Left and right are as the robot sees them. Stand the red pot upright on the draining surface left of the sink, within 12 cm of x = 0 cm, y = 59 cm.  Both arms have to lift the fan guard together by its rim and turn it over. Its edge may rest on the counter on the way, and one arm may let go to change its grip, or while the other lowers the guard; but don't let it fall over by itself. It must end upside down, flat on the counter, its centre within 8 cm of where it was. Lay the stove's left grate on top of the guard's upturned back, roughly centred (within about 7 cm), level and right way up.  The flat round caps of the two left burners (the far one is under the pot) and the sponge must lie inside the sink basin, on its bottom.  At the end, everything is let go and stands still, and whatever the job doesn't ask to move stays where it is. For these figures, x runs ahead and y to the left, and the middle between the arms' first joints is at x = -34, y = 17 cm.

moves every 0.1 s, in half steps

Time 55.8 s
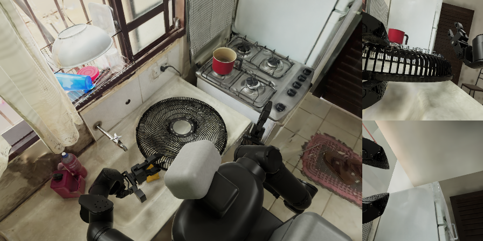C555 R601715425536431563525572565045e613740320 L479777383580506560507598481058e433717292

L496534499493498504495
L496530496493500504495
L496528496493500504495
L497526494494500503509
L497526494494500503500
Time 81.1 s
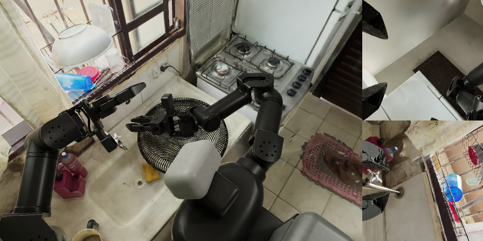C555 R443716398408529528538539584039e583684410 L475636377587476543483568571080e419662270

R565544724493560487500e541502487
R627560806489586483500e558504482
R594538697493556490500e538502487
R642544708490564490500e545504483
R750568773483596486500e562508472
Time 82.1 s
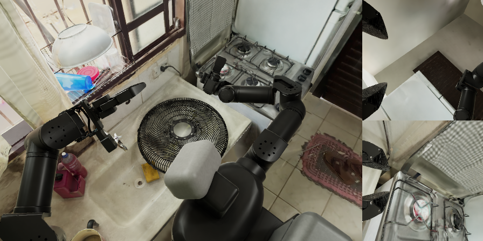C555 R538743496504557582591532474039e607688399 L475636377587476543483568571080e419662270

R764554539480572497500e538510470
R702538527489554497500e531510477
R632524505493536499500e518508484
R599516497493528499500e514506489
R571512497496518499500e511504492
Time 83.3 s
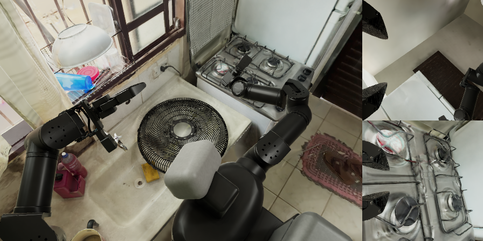C555 R581754502534565568573527438039e612689395 L475636377587476543483568571080e419662270

R530560550e470498524
R532546541e473500521
R518520518e486500511
R507506504
hold
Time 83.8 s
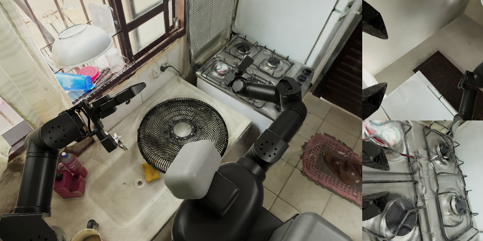C555 R585761509534565568573526437039e608689398 L475636377587476543483568571080e419662270

hold
hold
R500502500501500499460
R501504501501500499460
R501504501500500500471
R501500501500500500491
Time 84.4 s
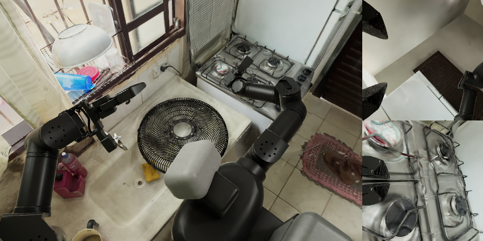C555 R585762509535565568574526438006e608689398 L475636377587476543483568571080e419662270

R500500500500500500495
R500500500500500500495
R500500500500500500495
R494464500e510498493
R494396500e527494479
R497364506e533496476
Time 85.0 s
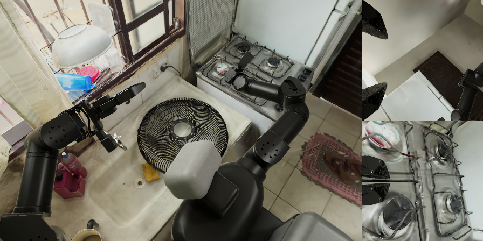C555 R585752507536566566574523437006e610688396 L475636377587476543483568571080e419662270

R497406514508500506495e517498486
R497468506
R499492501
R499492504
R499490504
R499490504
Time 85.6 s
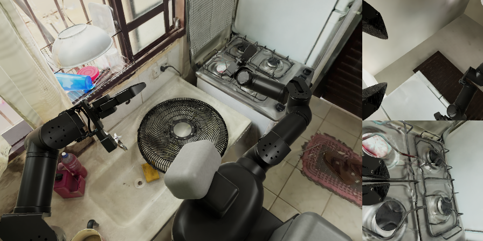C555 R585745508535565567574525438006e612688395 L475636377587476543483568571080e419662270

R497492503
R497494503
R499496501
hold
hold
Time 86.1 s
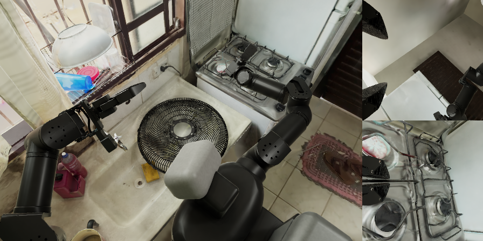C555 R585744508534565568574526438006e613688394 L475636377587476543483568571080e419662270

hold
R497502494e503500497
R489506477499496501495e514502489
R479512453499490501495e527502476
R475510435499488501495e538498465
R472502424499486501495e543494458
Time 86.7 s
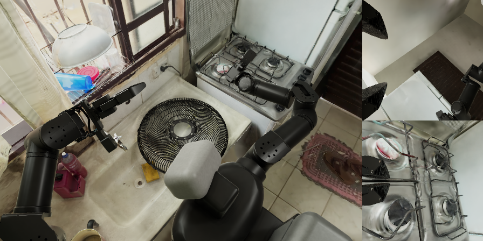C555 R580745499529565570577527443006e618688389 L475636377587476543483568571080e419662270

R472490421501484501495e543488455
R475484426503486500494e538484456
R479484439501488499495e527484465
R489490460501492499495e517488477
R497496483e507494490
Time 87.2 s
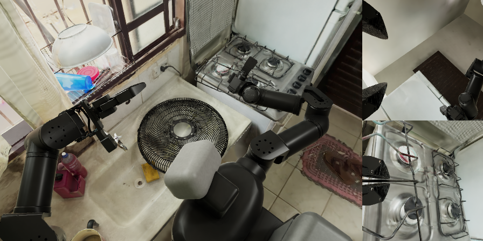C555 R575741485521564574583529451006e625685381 L475636377587476543483568571080e419662270

R501502496
hold
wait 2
R463508491500488497495e496498507
R361526463501452490495e483498523
R241554402501410487495e467498541
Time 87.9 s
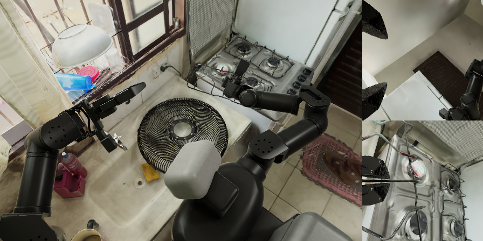C555 R556743480506561579593526473006e623685383 L475636377587476543483568571080e419662270

R316546415499436493495e476500530
R311560361494430494495e473504530
R271564290496406499495e465508538
R321556320492428500495e470508530
R396540344492450500495e479508521
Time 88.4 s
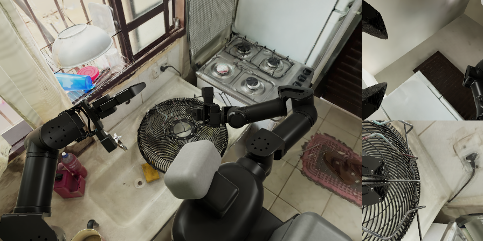C555 R507755442458563565591524535006e616686391 L475636377587476543483568571080e419662270

R418524373494458503495e482508516
R442518402492470503495e489506511
R497508483
R504504501
R503504500
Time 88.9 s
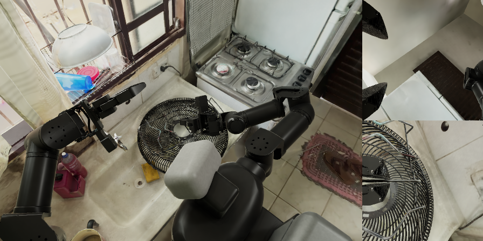C555 R498758428448564556584526548006e614687394 L475636377587476543483568571080e419662270

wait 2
R501522501e493506507
R501560501e479516518
R501574496e473518521
R504550490e486512511
R501514496
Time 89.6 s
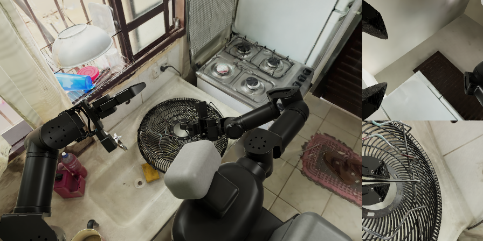C555 R499768428448564556584526548006e611690396 L475636377587476543483568571080e419662270

hold
hold
hold
R500500500499500499530
R500498500499500499530
R501498499500500500524
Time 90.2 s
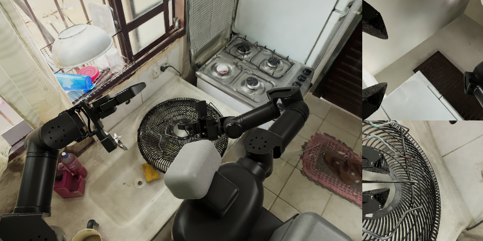C555 R498767428448564556584526548029e611689396 L475636377587476543483568571080e419662270

R504504496499500499509
R503504494
R501504496
R503504497
hold
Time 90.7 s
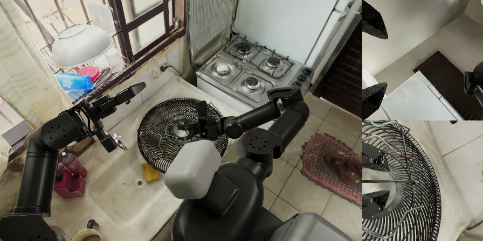C555 R498767428448565556584526548034e611689395 L475636377587476543483568571080e419662270

R507472493e516490487
R520420480e544474462
R518400479e551472455
R504438490e526486475
R497482497
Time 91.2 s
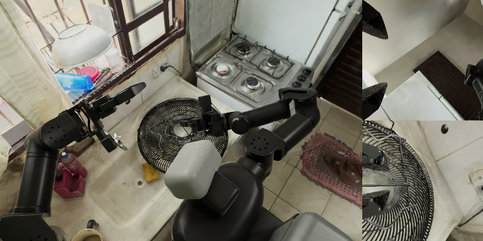C555 R502754424448565556584526548034e618685389 L475636377587476543483568571080e419662270

hold
hold
hold
R500488500500500500540
R500476500500500500540
R500478503501500501540
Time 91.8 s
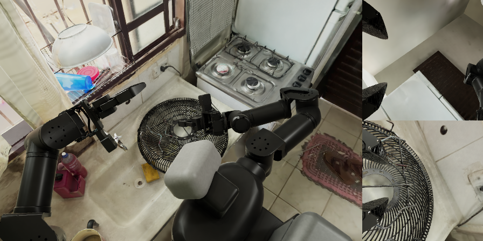C555 R502752424448565556584526548068e619685389 L475636377587476543483568571080e419662270

R500490503501500501530
R500500500500500500518
R499500499500500500509
hold
hold
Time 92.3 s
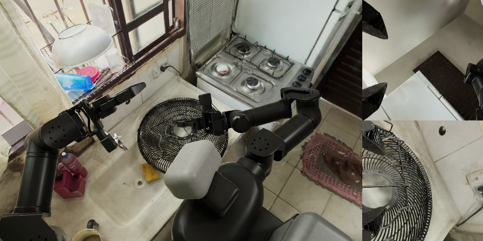C555 R502751424448565556584526548092e619685389 L475636377587476543483568571080e419662270

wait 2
R501500507e499500501
R503504525503502497500e496500504
R510510552507504493500e491500508
R514512576510506493500e489500511
R518510600511508492500e486500514
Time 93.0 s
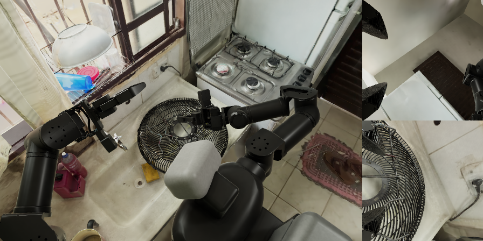C555 R503752436452564560586520547092e617685390 L475636377587476543483568571080e419662270

R524510617511510489500e482502518
R529504634513514490500e477502520
R536502647514516489500e474504523
R545498653513516487500e473506524
R552492657511518489500e472506523
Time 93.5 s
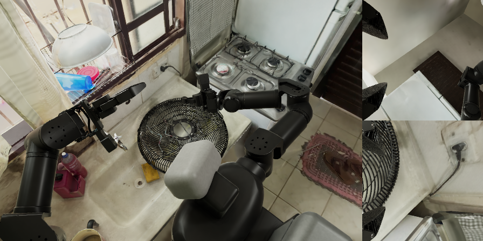C555 R512753471467561572592506537092e611686396 L475636377587476543483568571080e419662270

R562484659511522492500e470506524
R569484651509524492500e469508523
R577486643506524492500e467510521
R582484633504524496500e469510520
R586484620503524497500e470512518
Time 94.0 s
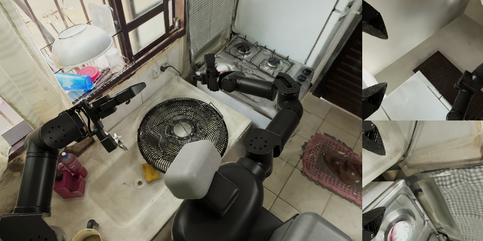C555 R530750507486558580598499518092e603688401 L475636377587476543483568571080e419662270

R590494605499526499500e469514517
R592502589496526499500e470514515
R590508571494524500500e473514513
R585510557494522503500e479514510
R579514543494520503500e480512508
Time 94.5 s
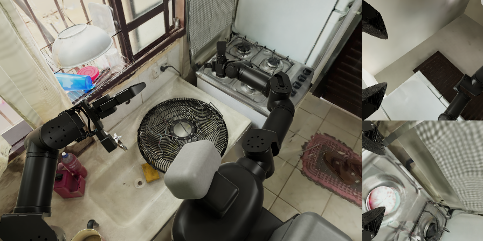C555 R552750526502561579600499498092e596691405 L475636377587476543483568571080e419662270

R568518531493516501500e482510507
R555518521493512501500e484508507
R541512516496510501500e490506504
R527508507499506501500e496504501
R510506501e499502501
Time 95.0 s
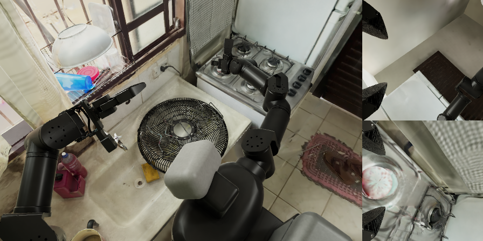C555 R562753530508564576599500490092e593693406 L475636377587476543483568571080e419662270

R506504500
hold
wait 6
R500524503e490510504
R503568508e476526507
R501584504e472532506
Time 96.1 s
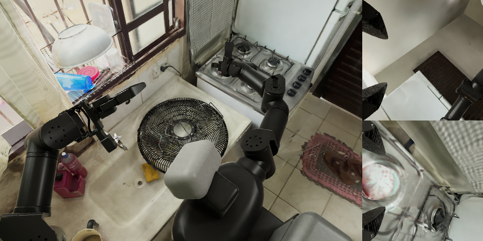C555 R563761532507564577599501490092e592695406 L475636377587476543483568571080e419662270

R503552497e483518503
R503514500
hold
hold
R494498500
R496498501
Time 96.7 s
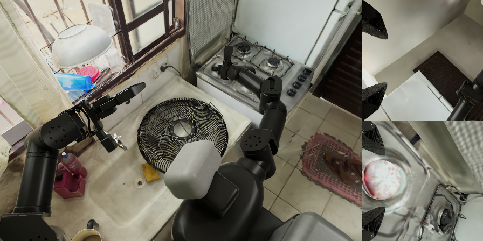C555 R563765532508564576599500489092e590697407 L475636377587476543483568571080e419662270

hold
hold
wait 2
R500500500500500500494
R500500500500500500494
R500500500500500500488
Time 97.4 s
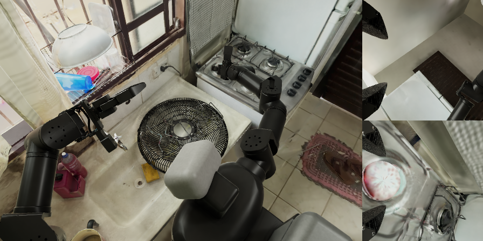C555 R563765532508564576599500490087e590697407 L475636377587476543483568571080e419662270

R500498500500500500488
R500498500500500500488
R500498500500500500488
R500498500500500500488
R500498500500500500488
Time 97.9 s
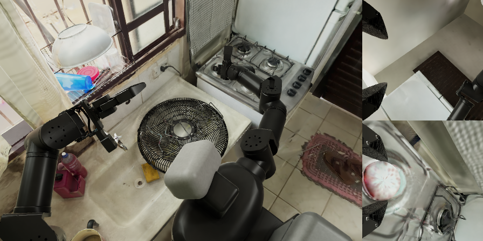C555 R563765532508564576599500490073e590697407 L475636377587476543483568571080e419662270

R500498500500500500488
R500498500500500500494
R500484500500500500494e503494500
R500456500500500500494e508484500
R500446503500502500504e510482499
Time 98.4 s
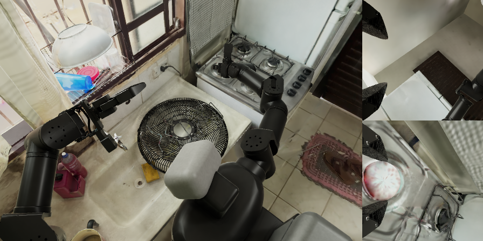C555 R563760531509565576599499489072e591695407 L475636377587476543483568571080e419662270

R499466504e506490500
R496492501
R499502499
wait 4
R492502497500498500500e503500500
R466504489499494501500e500500500
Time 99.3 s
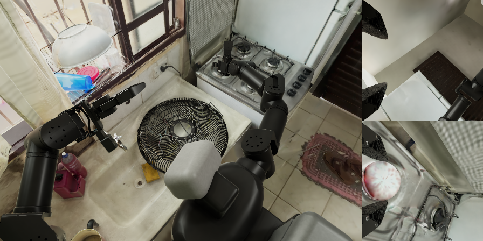C555 R561758531508565576599500490072e591694407 L475636377587476543483568571080e419662270

R431506476497486500500e497502500
R393506463496480499500e493504501
R363510445496474499500e487504504
R336508426494468500500e487504504
R323502408493464499500e483506506
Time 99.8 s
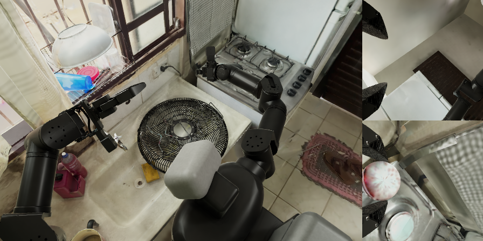C555 R531760517494568573599498511072e589695407 L475636377587476543483568571080e419662270

R311496386496460499500e480506506
R308488364499456499500e482506504
R315486343499452496500e480506506
R324478326500450497500e477506506
R339468313503450497500e477506506
